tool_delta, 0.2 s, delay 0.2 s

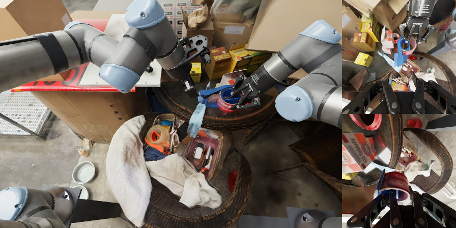R 215 522 352, -50 86 -9, 16 -1 -99, 38. L 63 456 375, 41 91 10, 24 0 -97, 65. Camera 739, -3 86 51, 100 3 0

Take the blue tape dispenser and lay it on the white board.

R499501501499500499462 L520502523497500506499
